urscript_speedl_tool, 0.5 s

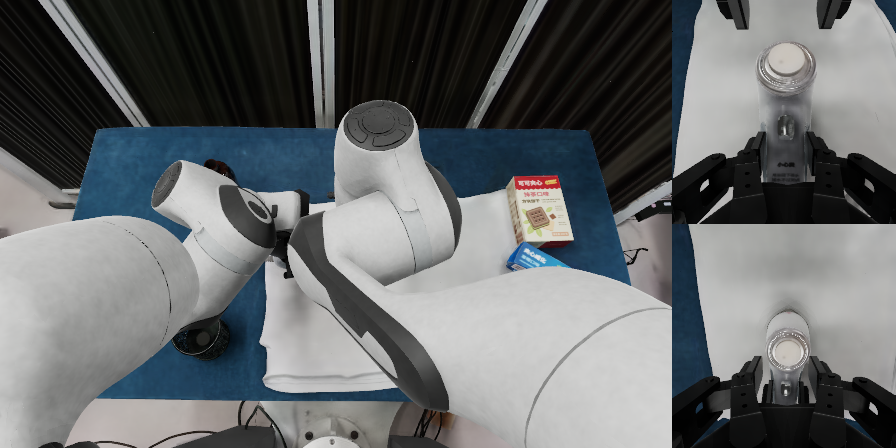R 43 675 245, 0 100 0, 2 0 -100, 42. L -30 755 243, 58 81 -3, -2 -2 -100, 34. Camera 857, 0 93 37, 100 0 0

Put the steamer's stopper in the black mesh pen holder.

speedl(in_tool([-0.001, -0.005, 0.036, 0.00, 0.00, 0.00]), a=5) # right
rq_move(130) # right
speedl(in_tool([-0.014, 0.000, 0.018, 0.00, -0.01, 0.01]), a=5) # left
rq_move(255) # left
